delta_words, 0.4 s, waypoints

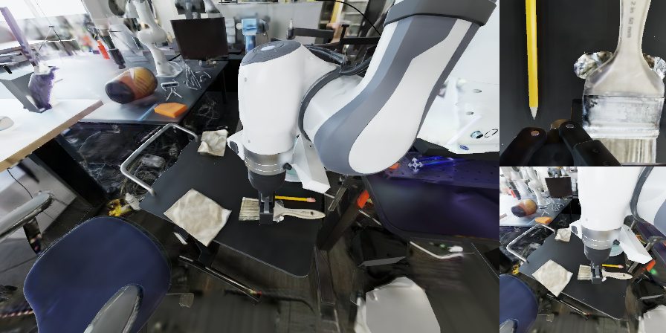R 35 391 242, 3 100 -1, -9 -1 -100, 58. Camera 437, -1 70 71, 100 2 0

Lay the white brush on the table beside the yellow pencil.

R left 6 down 22 near 3 tipaway 1 cw 2 tipleft 2 close 40
